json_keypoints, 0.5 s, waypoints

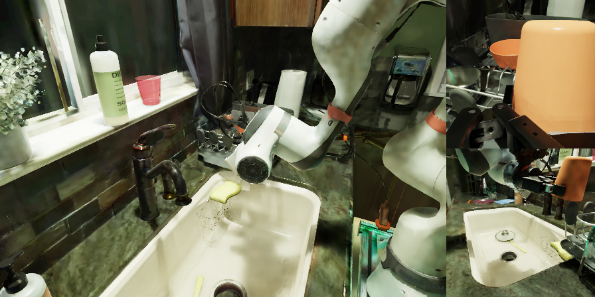R 462 -231 170, 33 -92 -18, -94 -33 -5, 74. Camera 180 533 521, 42 -79 -45, -88 -47 0
{"arm": {"points": [421.7, -120.1, 191.7, 506.3, -215.3, 172.0, 417.5, -246.6, 167.4]}}

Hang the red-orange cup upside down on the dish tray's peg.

{"arm": {"points": [421.3, -120.9, 133.3, 488.8, -223.4, 124.6, 438.2, -242.3, 122.1]}}
